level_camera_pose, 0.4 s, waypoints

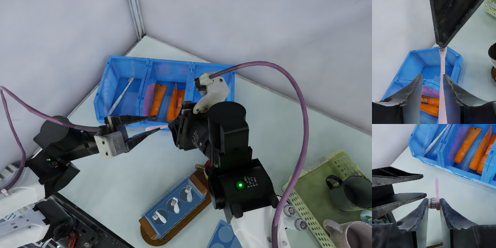R -31 485 248, -52 38 76, 83 43 36, 14. L -87 511 259, 96 -5 27, 26 50 -82, 25. Camera 770, -1 89 45, 100 2 0
R492621312448538576583543536014 L478628315596495527526550418025

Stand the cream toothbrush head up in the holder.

R499613303449540576585537537000 L454632334581519556549533419026
